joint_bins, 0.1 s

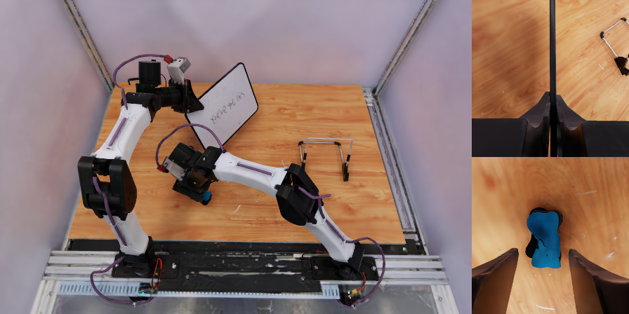R joints 63 135 119 -51 -3 -10, 235 158 50, 12 37 -92, 96 -29 1, 55. L joints -6 102 91 -25 40 -3, 457 150 234, 55 -70 -46, -56 -71 43, 5. Camera -169 29 956, 51 0 -86, 1 -100 0

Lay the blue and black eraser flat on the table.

128 128 127 130 128 128 161 128 128 128 128 128 128 0
